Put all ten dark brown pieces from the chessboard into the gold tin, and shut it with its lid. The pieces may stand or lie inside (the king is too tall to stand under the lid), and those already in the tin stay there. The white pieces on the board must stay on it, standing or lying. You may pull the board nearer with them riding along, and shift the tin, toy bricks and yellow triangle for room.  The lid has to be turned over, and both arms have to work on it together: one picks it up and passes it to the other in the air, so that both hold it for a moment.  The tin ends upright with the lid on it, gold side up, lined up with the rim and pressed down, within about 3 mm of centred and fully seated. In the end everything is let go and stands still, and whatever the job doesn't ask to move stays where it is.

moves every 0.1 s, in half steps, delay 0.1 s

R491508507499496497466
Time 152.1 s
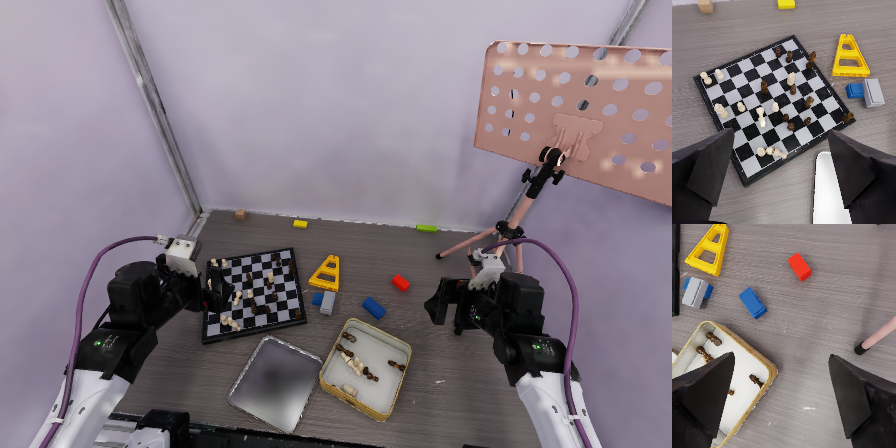C545 R567650340477553582597521514086 L437642350528537588596495471086

R483516513496490494466
R466534528491480488474
R451546542489472483500
R461530537495476485500
R462520546500476483500
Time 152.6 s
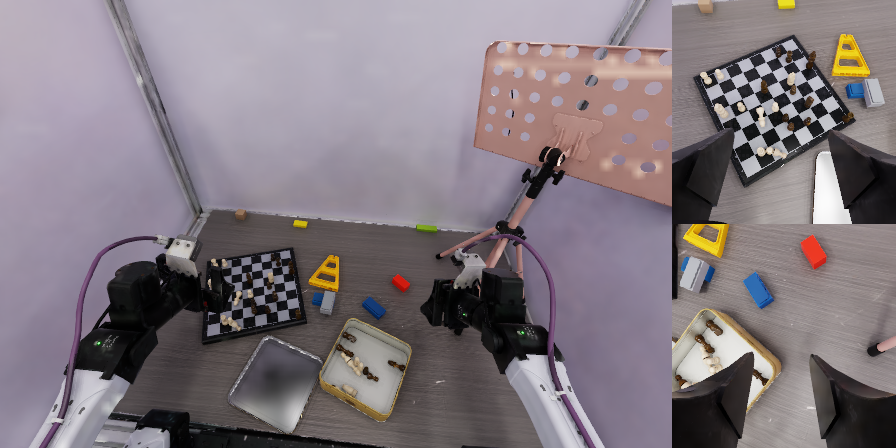C545 R561658342470561573595520522052 L437642350528537588596495471086

R460508556505474481500
R460500556507474481500
R454508562505470481500
R455514560503470480500
R460504558506472483500
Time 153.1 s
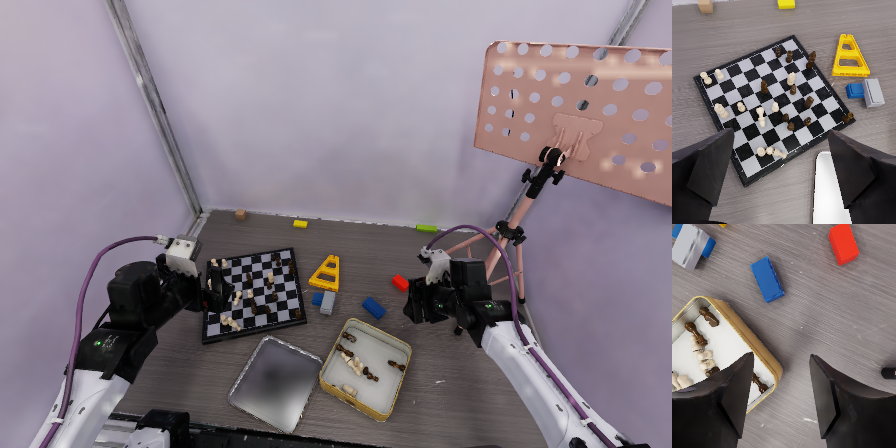C545 R554666347465570562592515536052 L437642350528537588596495471086

R453512559504470482500
R453518559503468480500
R456510556504472482500
R452520555501468481500
R455522547498470482500
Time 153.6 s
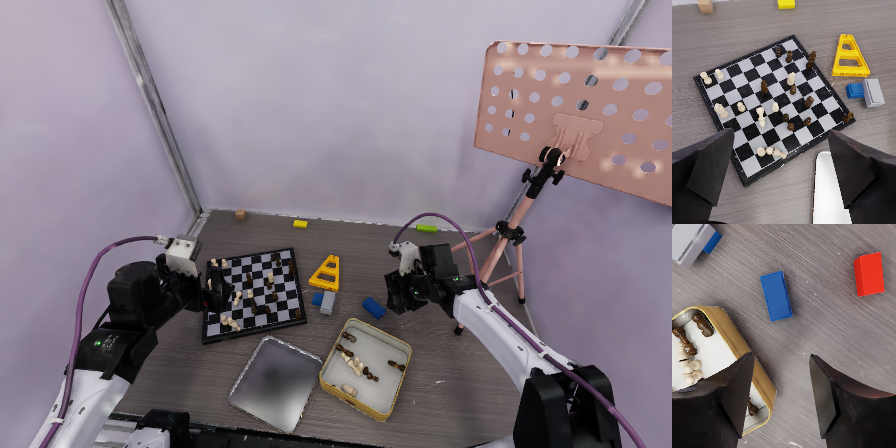C545 R545673356462576552586508551052 L437642350528537588596495471086

R456518544497472484500
R459520536497474484500
R467518526497476486500
R474512525498480489500
R477508521498482489500
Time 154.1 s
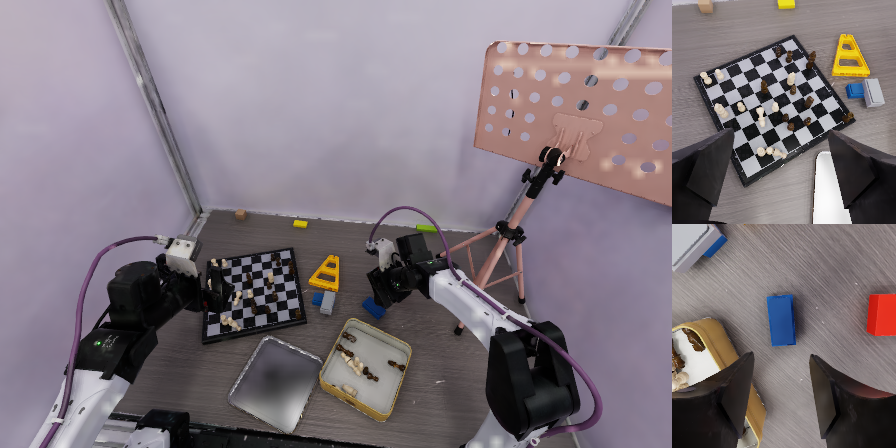C545 R538679363461581543577504563052 L437642350528537588596495471086

R481506517499486491500
R483502513498488493500
R483502511500488494500
R484500513500488494500
R483502513498488493500
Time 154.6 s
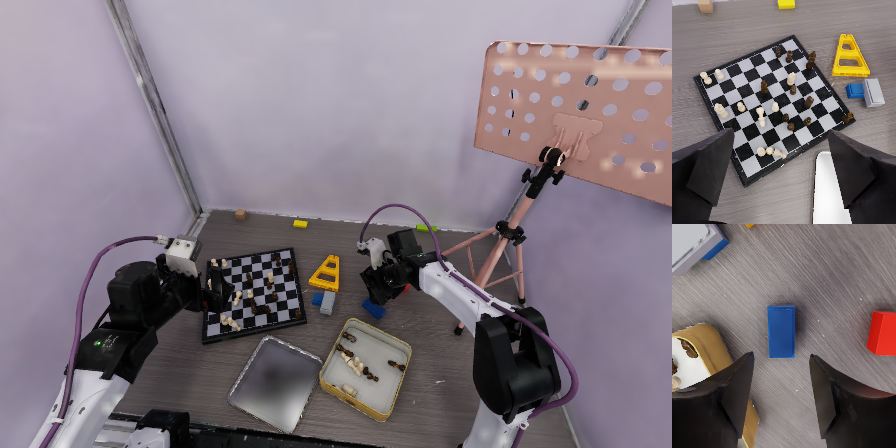C545 R536682366461583539574502568052 L437642350528537588596495471086

R483502513498490493500
R486500510499492496500
R490496505499494496500
R493494502
R494492504
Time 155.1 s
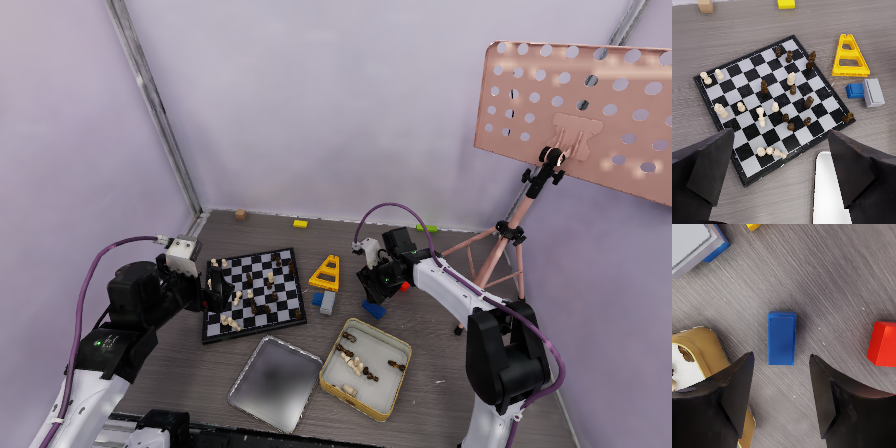C545 R534683367462585537571502570052 L437642350528537588596495471086

R492492504
R492492504
R492492504
R495496502
hold
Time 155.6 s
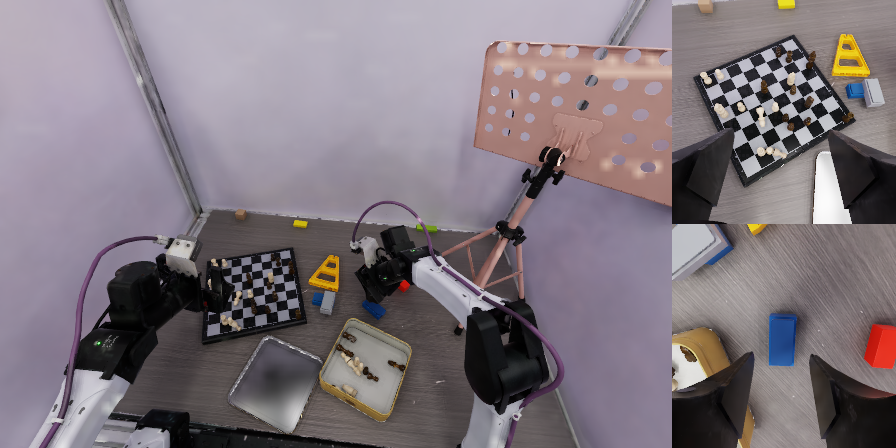C545 R533682368462585537570501572052 L437642350528537588596495471086

hold
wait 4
R502512501
R502524501502502501500
R502546501502504501500
R501564498502506501500
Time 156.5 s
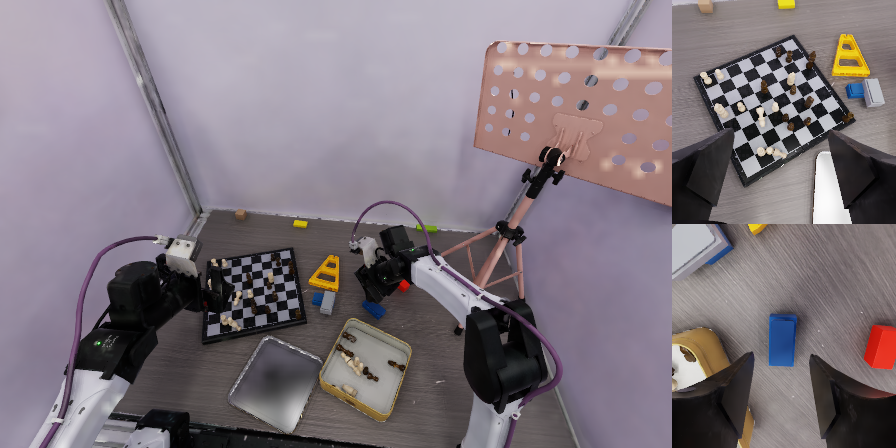C545 R533683368462585537570500572052 L437642350528537588596495471086

R502568494499508502500
R501564498499506502500
R499550504501506503500
R496542505503504503500
R497540501
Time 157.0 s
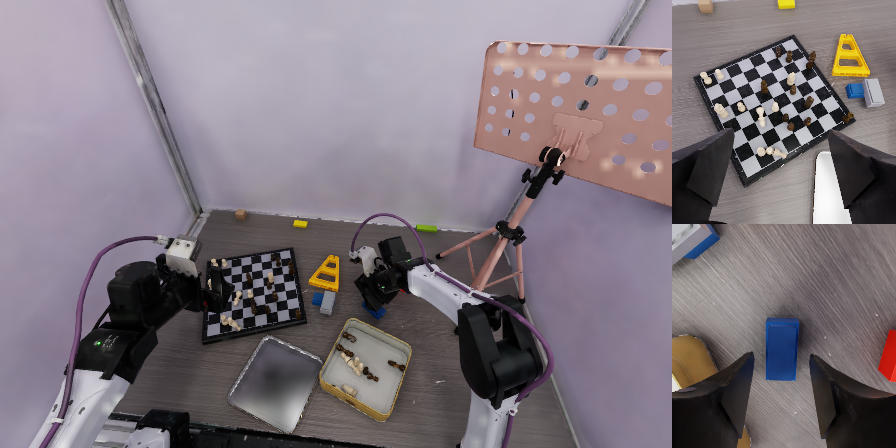C545 R534692367463586536570500571052 L437642350528537588596495471086

R499536497
R499530496
R499530496
R500532494
R501536492
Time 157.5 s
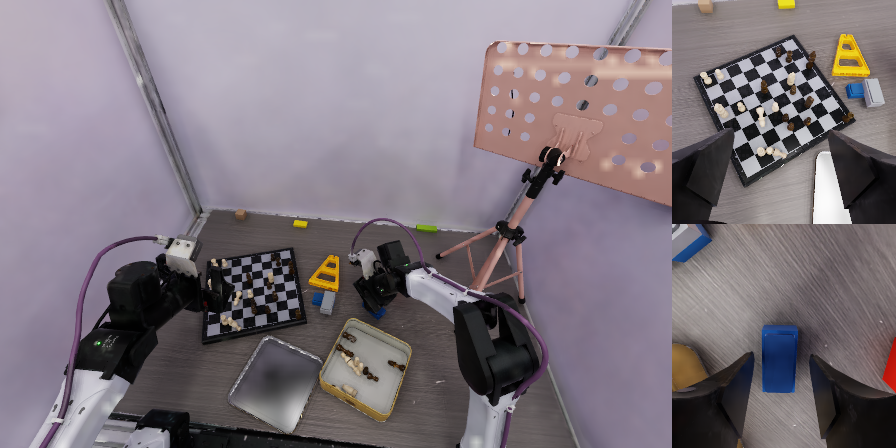C545 R534695368463585538571499571052 L437642350528537588596495471086

R501532492
R501526492
R500518494
R501516492
R502516490
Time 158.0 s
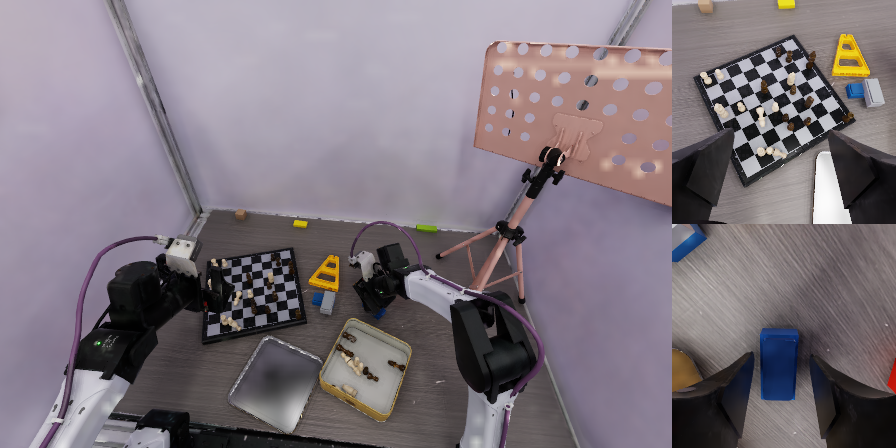C545 R533698368463585538571499571052 L437642350528537588596495471086

R502516490
R502514490
R499506496
hold
hold
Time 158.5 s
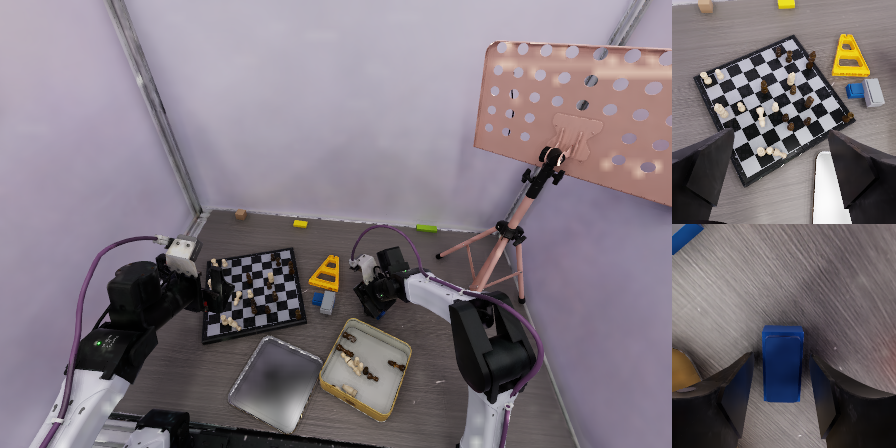C545 R534700367463585537572500570052 L437642350528537588596495471086

hold
hold
hold
hold
R500500500500500500468
R500500500500500500468
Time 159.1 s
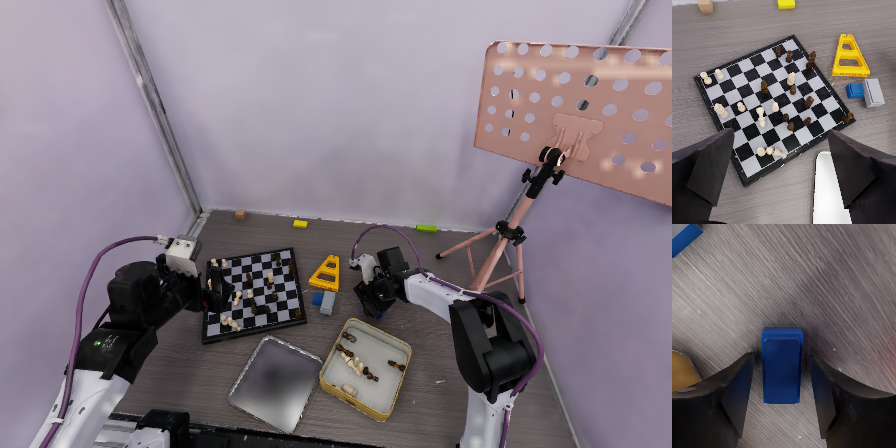C545 R534700367463585538572500570048 L437642350528537588596495471086

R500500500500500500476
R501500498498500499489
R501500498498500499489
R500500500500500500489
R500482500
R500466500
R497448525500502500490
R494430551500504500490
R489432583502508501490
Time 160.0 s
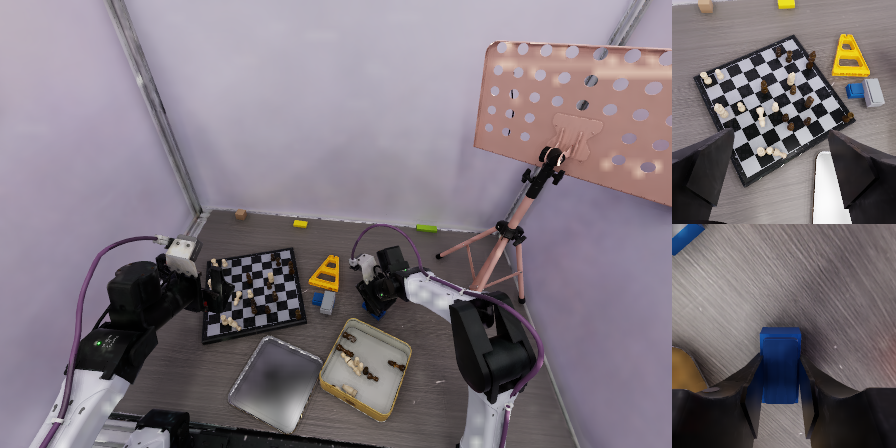C545 R533698368463585537572501570031 L437642350528537588596495471086

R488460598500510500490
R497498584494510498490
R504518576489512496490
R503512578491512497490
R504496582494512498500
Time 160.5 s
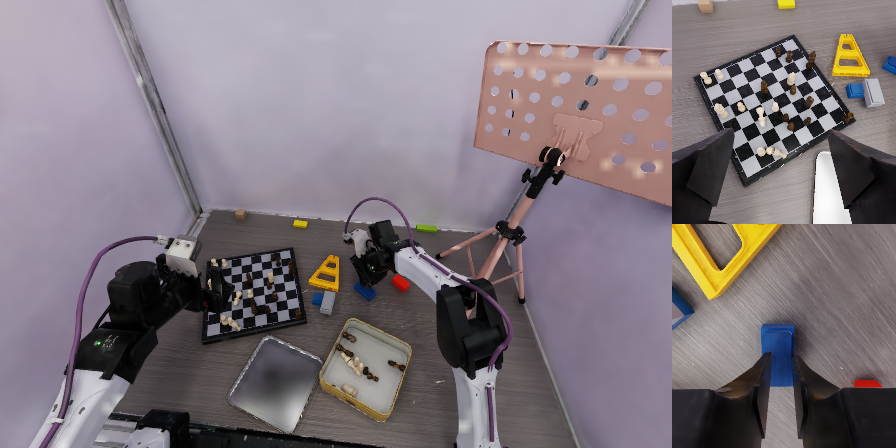C545 R528693385463584540574500568020 L437642350528537588596495471086

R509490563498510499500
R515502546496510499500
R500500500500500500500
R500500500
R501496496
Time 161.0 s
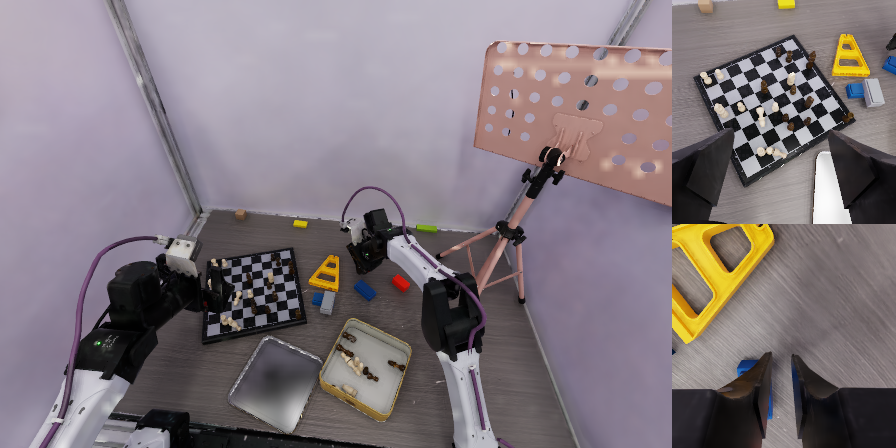C545 R527694395464584540576501565020 L437642350528537588596495471086

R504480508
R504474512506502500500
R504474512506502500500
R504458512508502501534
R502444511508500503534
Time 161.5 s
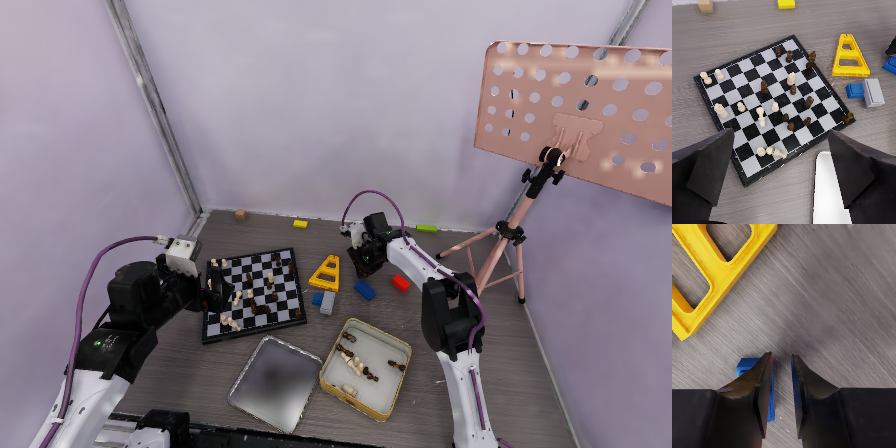C545 R527696394465585539576502565024 L437642350528537588596495471086

R505424493508500503525
R509404476508498501500
R515426448508496501500
R517448432508494501500
R515478429509494499500
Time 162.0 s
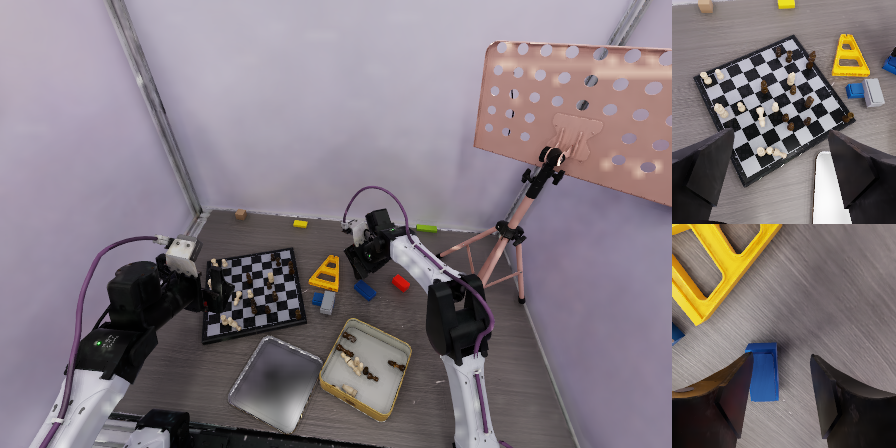C545 R528690389465585539576502565054 L437642350528537588596495471086

R504502465511494500500
R495514496512494502500
R493512514514496503500
R495508519514496503500
R496510516510496502500
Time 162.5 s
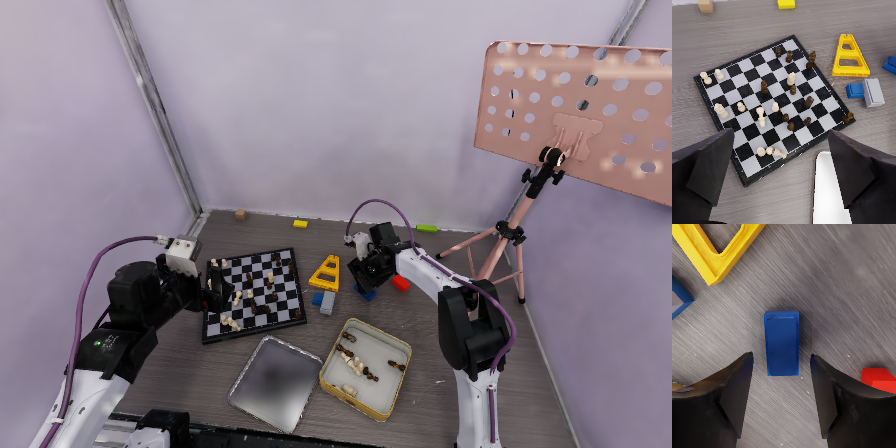C545 R530693381465585538575501566054 L437642350528537588596495471086

R498506512508496501500
R498510510506498500500
R500518506
R501522504
R501522504
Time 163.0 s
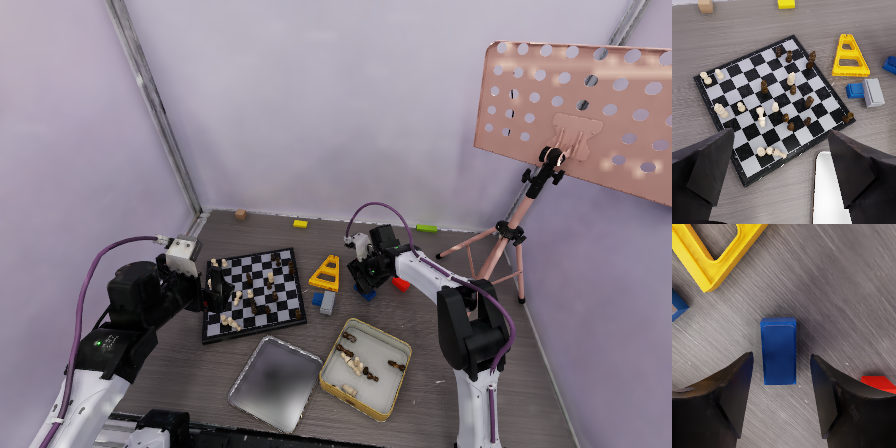C545 R530695382464584541575500566054 L437642350528537588596495471086

R501520504
R501518503
R501516503
R502518501
R502518501
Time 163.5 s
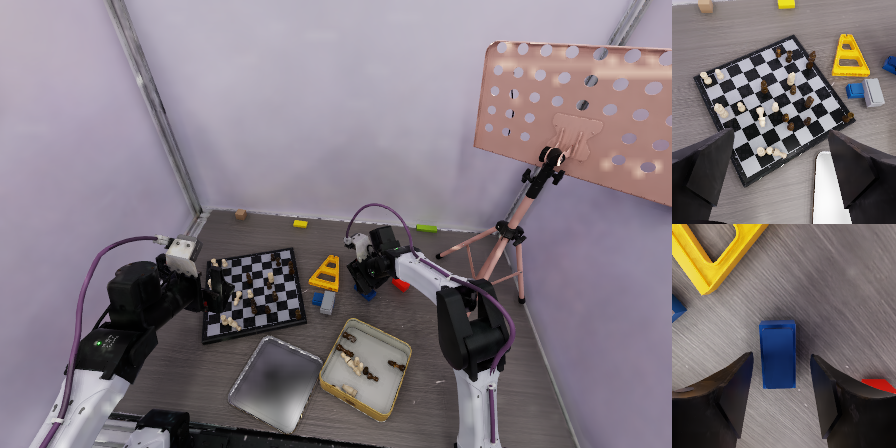C545 R529695383464583542575500566054 L437642350528537588596495471086

R502518501
R502516501
R502512501
R502506501
hold
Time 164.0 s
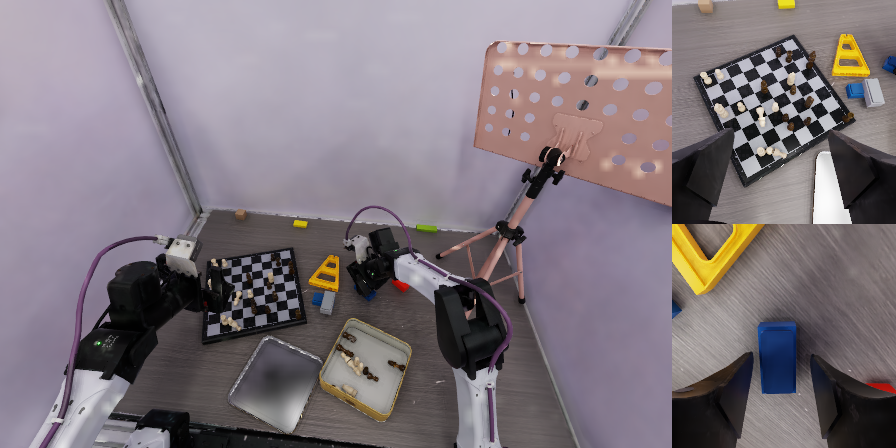C545 R529697383464584541574499567054 L437642350528537588596495471086

hold
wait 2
R499504497
R499510496498498499500
R498514493496498499500
R498516495
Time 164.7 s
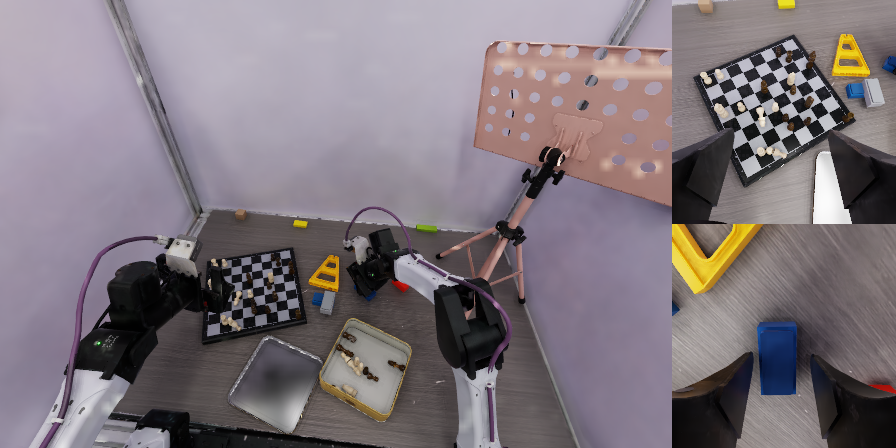C545 R530698382464584541574499567054 L437642350528537588596495471086

R498514495
R498510495
R497504497
R496502499
R496500499497500501464
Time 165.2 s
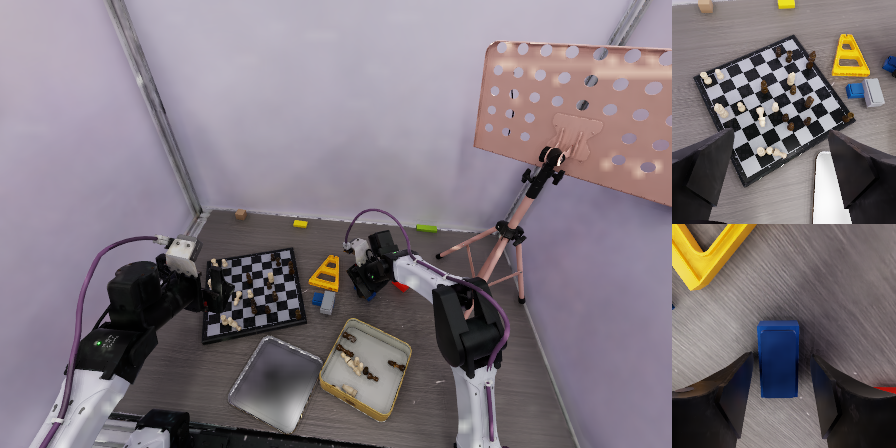C545 R530700382464585540574500568054 L437642350528537588596495471086

R496500499497500501464
R496500499497498501474
R496500499497500501487
R496500499497500501487
R496500499497500501487
R496482501
R497464503
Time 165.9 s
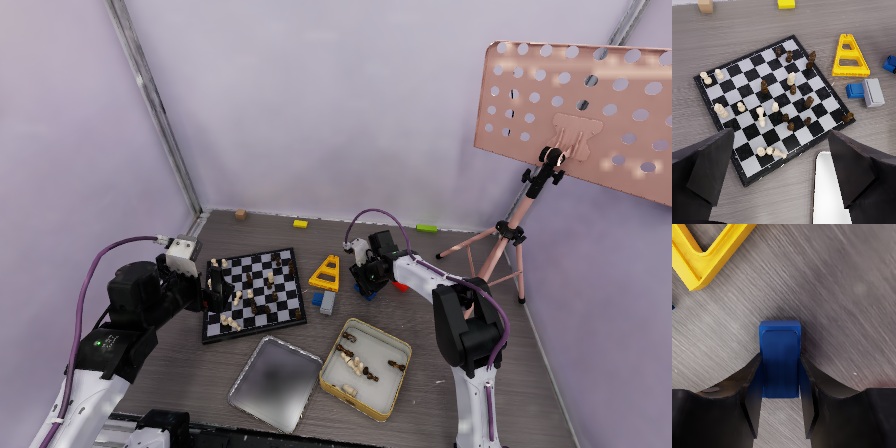C545 R530700382464585539574500568031 L437642350528537588596495471086

R497458531499502502490
R499454561502506501490
R500460575502508501490
R508484567498510499490
R516500549494512500490
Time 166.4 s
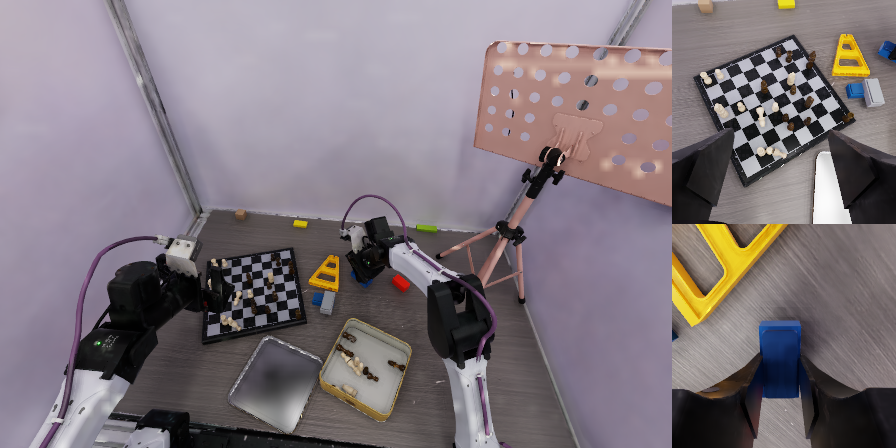C545 R527695392464584541574499568031 L437642350528537588596495471086

R520506539494512500490
R523502536496512499490
R524494534498512499490
R519486528500510500490
R518490520500510500490
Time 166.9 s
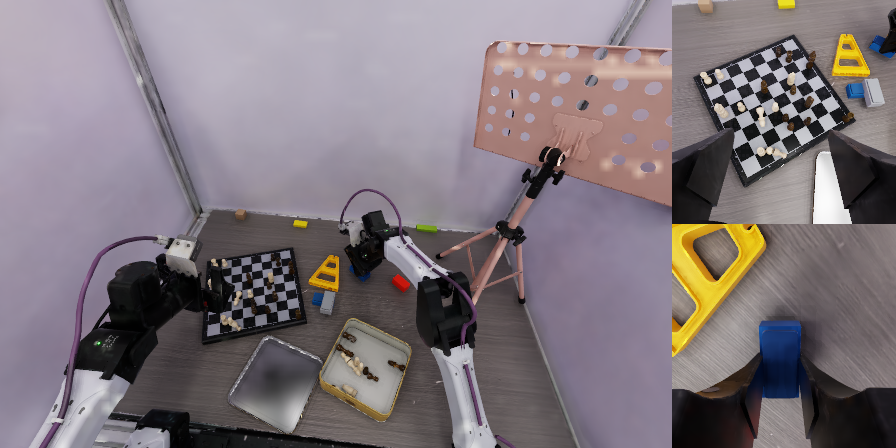C545 R526698399465585539575501566031 L437642350528537588596495471086

R519496511500510500490
R520502509500508500490
R520504509503508499490
R519508511503508499490
R519504511503508499490
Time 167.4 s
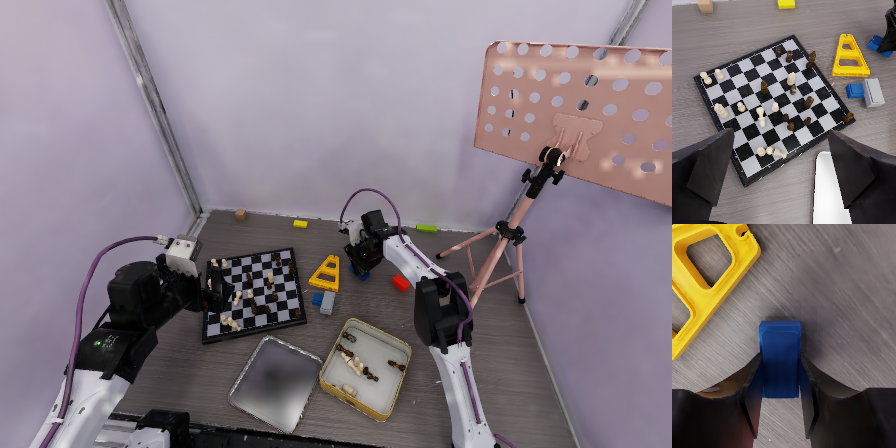C545 R526699399465585539576501565031 L437642350528537588596495471086

R519504511503508499490
R519504511502508501490
R519500511504508501490
R519498511504508501490
R519500511504508499490
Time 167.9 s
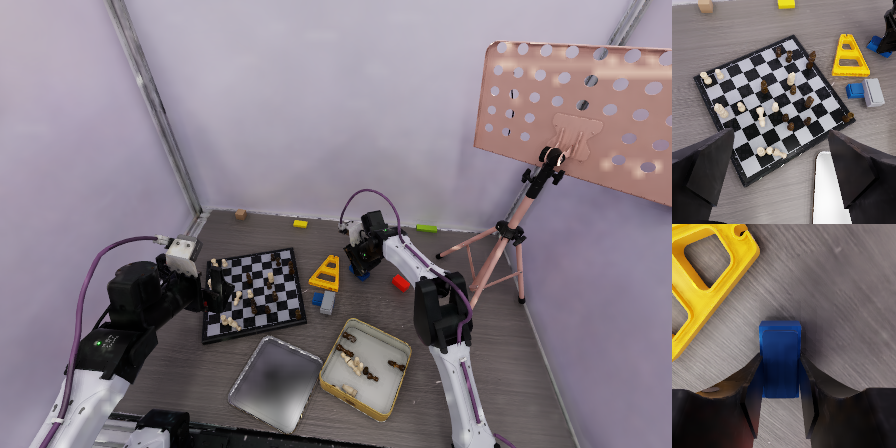C545 R526700400465585539576501565031 L437642350528537588596495471086

R519498507503506499490
R515498501
R513498498
R510498495
R511498493
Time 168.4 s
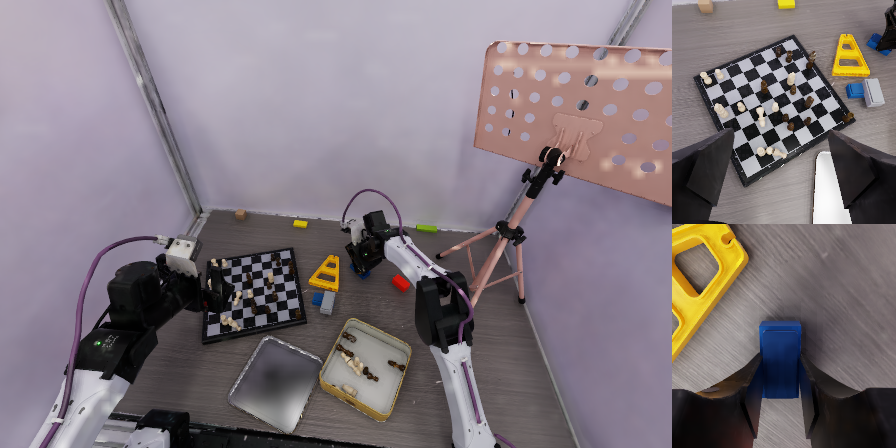C545 R527700402465584542577501563032 L437642350528537588596495471086

R511498493497502497515
R509498493497502497515
R508498495497502497514
R501494496
R496494494
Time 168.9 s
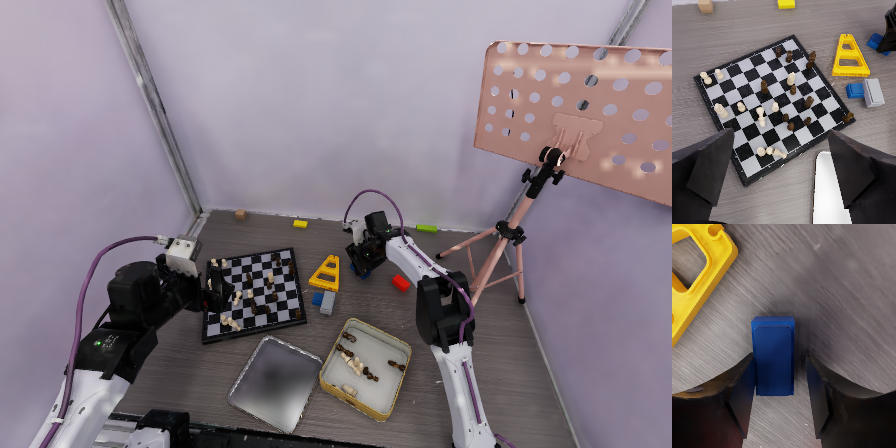C545 R529701401466584542578500562045 L437642350528537588596495471086

R496494494
R496494494
R496476492
R498458489
R500418483
R498378482
R498356459506490502494
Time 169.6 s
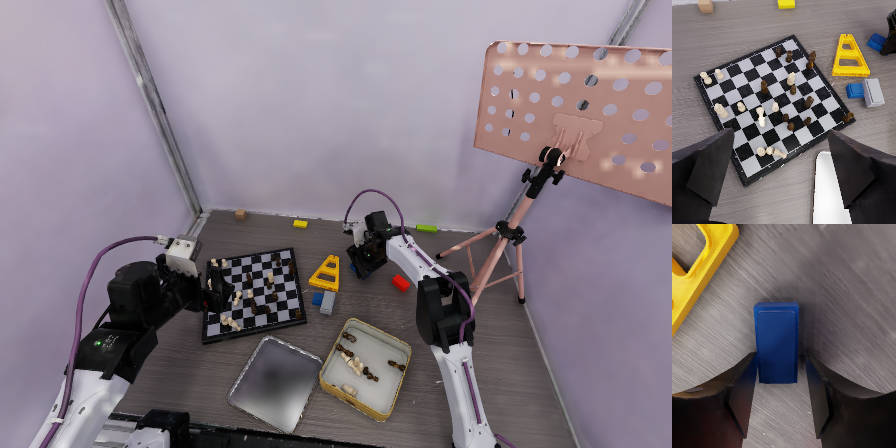C545 R530700398469588537578502562046 L437642350528538588596495471086

R498342435510484502494
R499372415510478502495
R500414406506474500500
R495460409503470497500
R485488441503474499500
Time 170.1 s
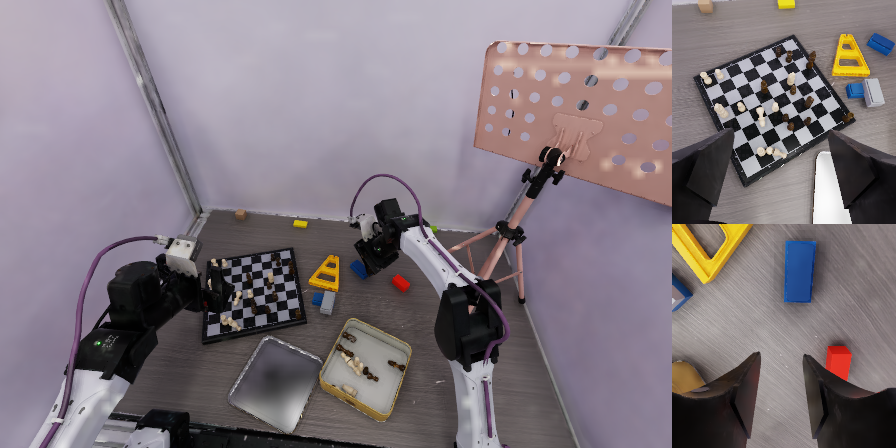C545 R535679384470589535575500566040 L437642350528538588596495471086

R482496440502474501500
R480484439504472501500
R483474424506470502500
R478462449511474506500
R477464447511474506500
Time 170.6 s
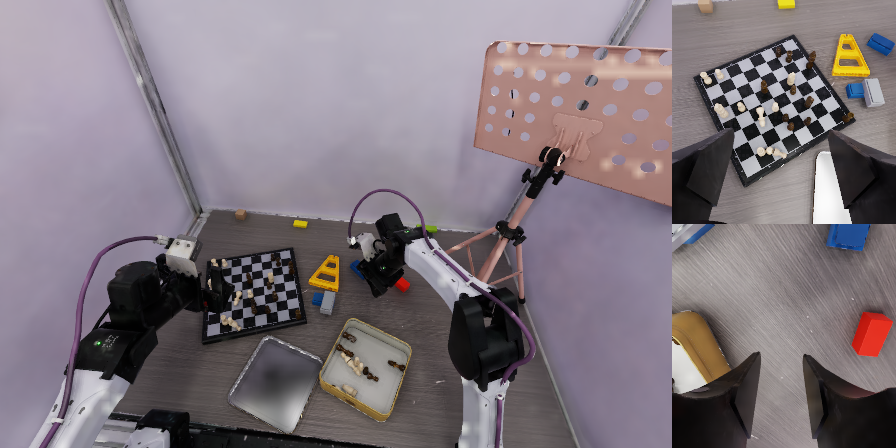C545 R537681368472593525567501574040 L437642350528538588596495471086

R479472441507472505500
R484484422503470503500
R481484442502474505500
R482486440504474506500
R481492436502474505500
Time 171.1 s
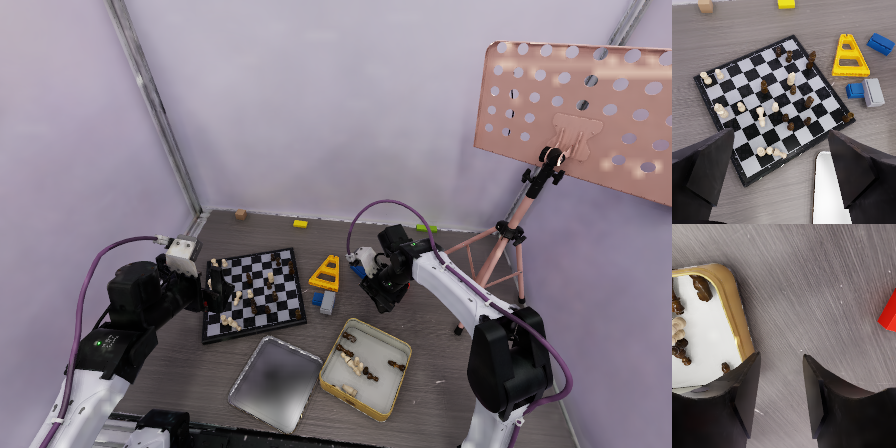C545 R538678355472594521559500581040 L437642350528538588596495471086

R483504419501472504500
R478498443502476505500
R477512470505480508500
R477528494505486508500
R477546498505488510500
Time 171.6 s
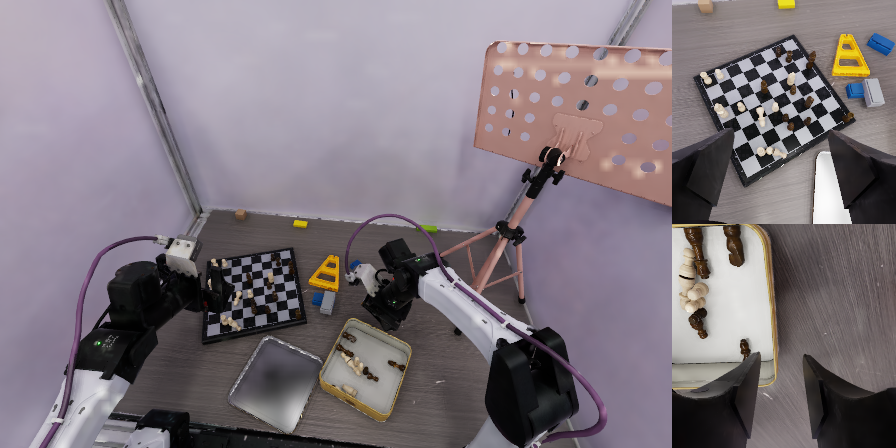C545 R540679343472595516551500586040 L437642350528538588596495471086

R473542505507490511500
R469532514510490512500
R468520518510490512500
R467518520510490512500
R468516518510490512500
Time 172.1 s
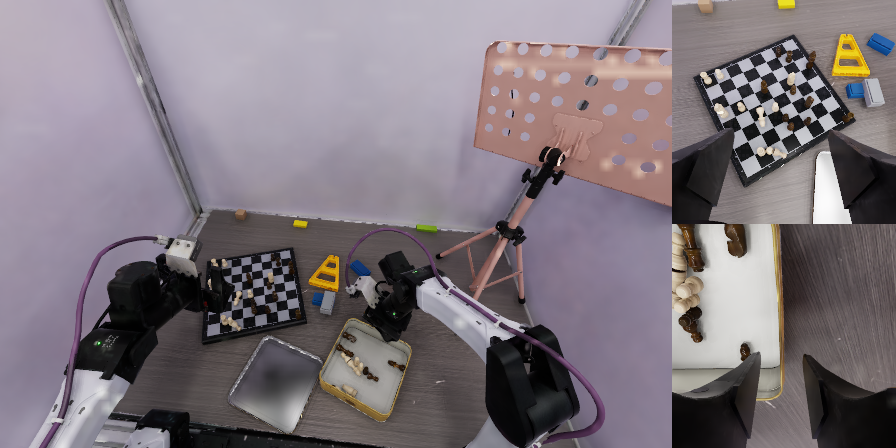C545 R541686340473595514550501587040 L437642350528538588596495471086

R469522516509490512500
R469522514507492511500
R469522514507492511500
R469518514507492511500
R470516512505492510500
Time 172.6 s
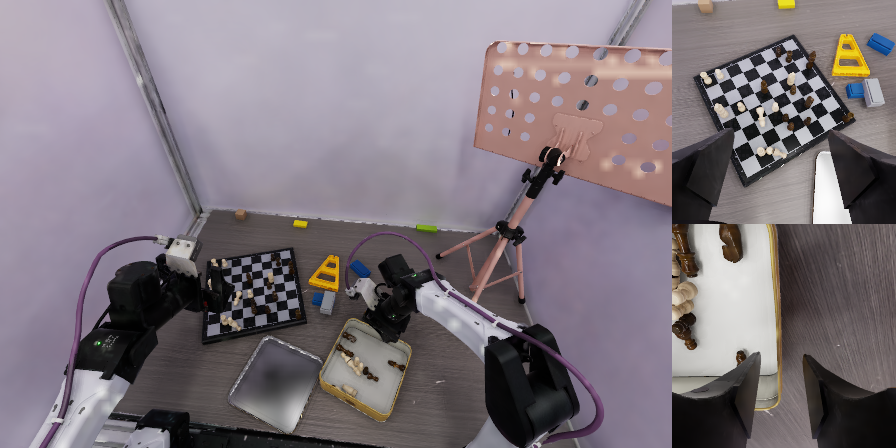C545 R540688341473595515549500587040 L437642350528538588596495471086

R470512512505492510500
R470510512505492510500
R471510511505492510500
R471510511503492510500
R475510510503492510500
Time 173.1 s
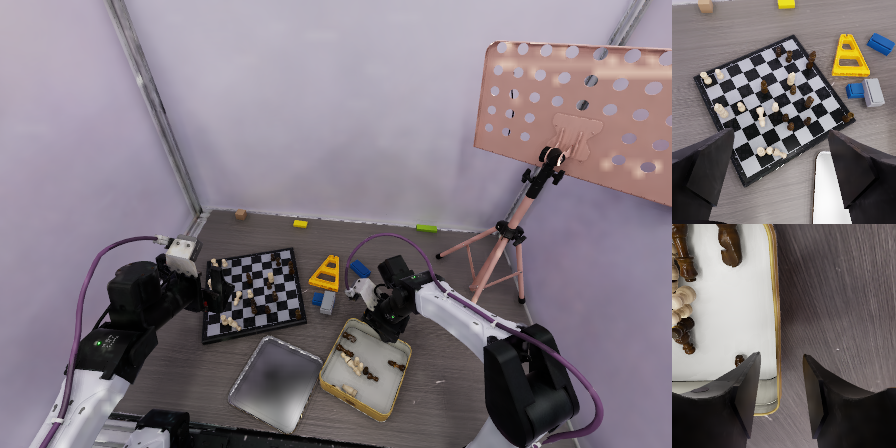C545 R539689341471594516549500587040 L437642350528538588596495471086

R482508508502494507500
R490504505
R497502501
hold
hold
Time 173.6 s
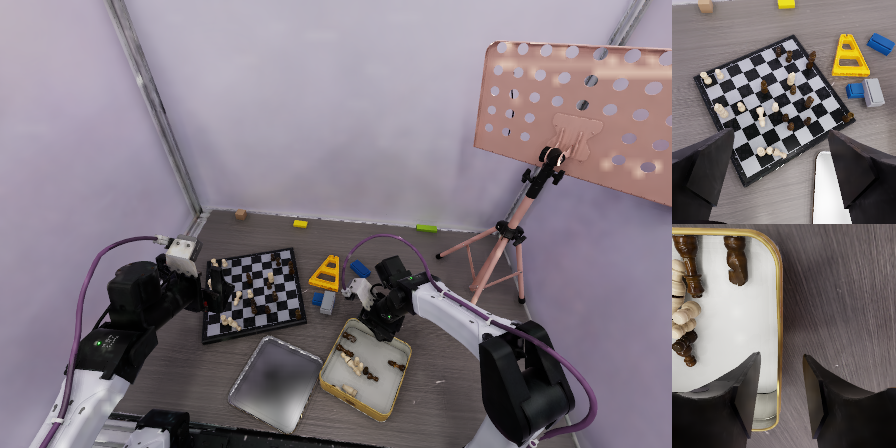C545 R536690343467593517546500589040 L437642350528538588596495471086

hold
hold
hold
R503500499498502499460
R503500499498502499460
R503500499498502499473
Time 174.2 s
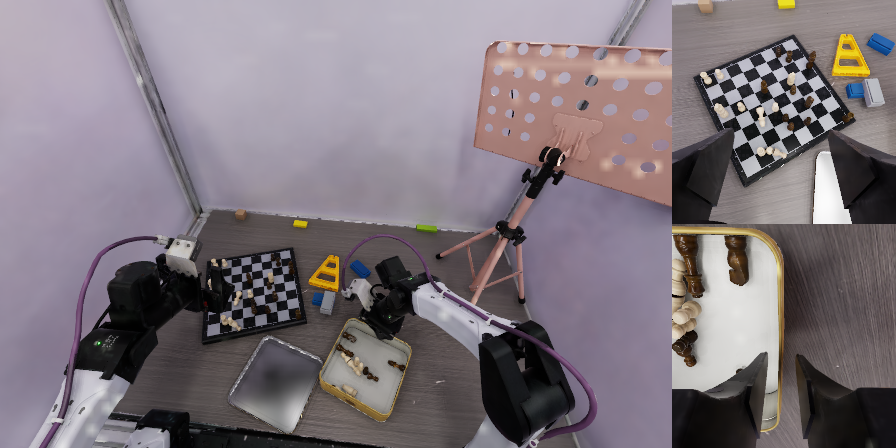C545 R536691342467593517546500589028 L437642350528538588596495471086

hold
hold
hold
R509498505
R516498514
R530498528498504499499
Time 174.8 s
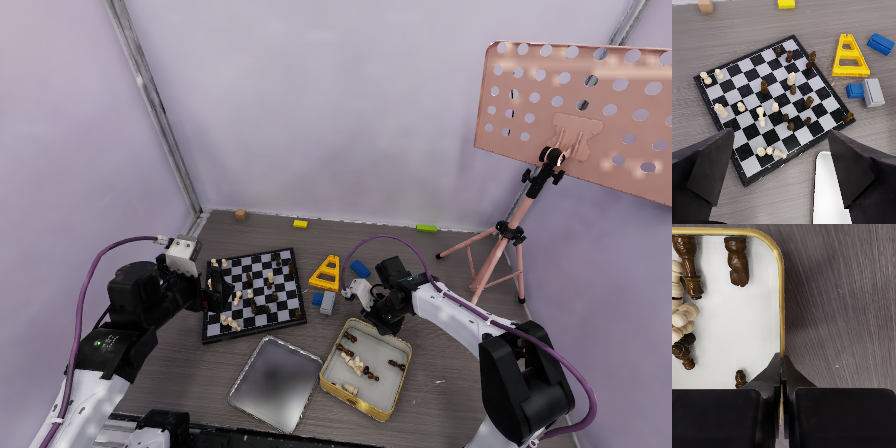C545 R537691343467593517545500589002 L437642350528538588596495471086

R542498541
R556498557501510498499
R560498563501512496499
R556498561501516496499
R555498560501520496499
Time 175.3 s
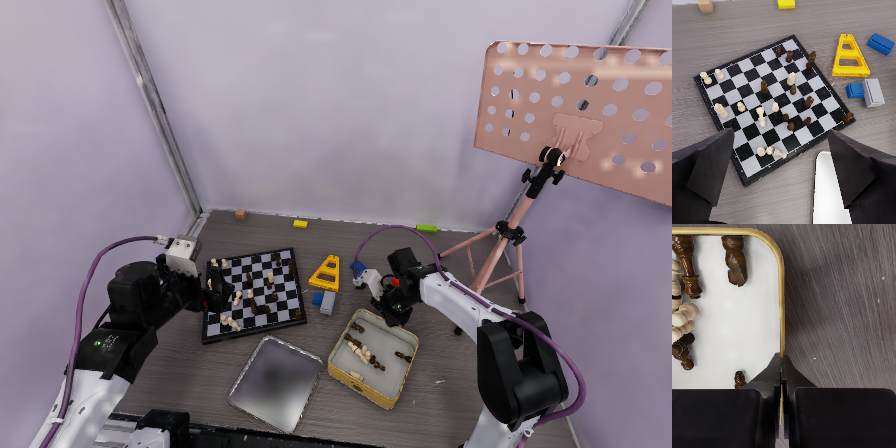C545 R543691350467593517551502586002 L437642350528538588596495471086

R552498555501526496499
R550498555502530494499
R545498551502536494499
R541498551504540495499
R532498540504532495499
